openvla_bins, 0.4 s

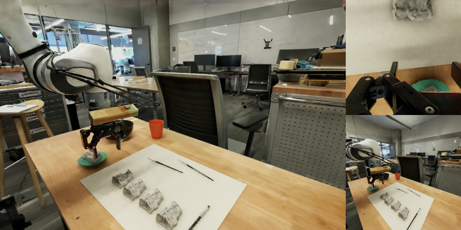R -228 129 597, 0 94 33, -75 22 -62, 72. Camera 387, -2 -95 -31

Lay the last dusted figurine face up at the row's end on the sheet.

104 119 148 127 94 117 219
